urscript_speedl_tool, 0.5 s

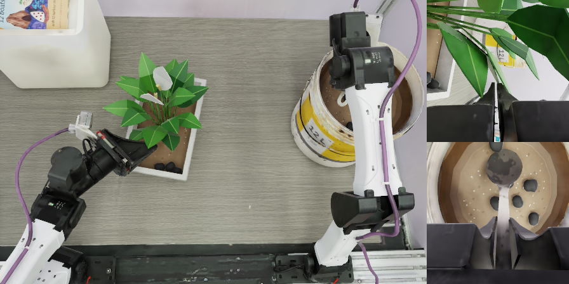R 347 769 397, 47 77 43, 87 -32 -38, 15. L -108 828 263, 68 23 70, 22 -97 11, 0. Camera 1054, 4 95 31, 100 -4 0

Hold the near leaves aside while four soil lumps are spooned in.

speedl(in_tool([-0.012, -0.005, -0.004, -0.01, 0.08, 0.15]), a=5) # right
rq_move(255) # right
speedl(in_tool([0.000, 0.000, 0.000, 0.00, 0.00, 0.00]), a=5) # left
rq_move(255) # left
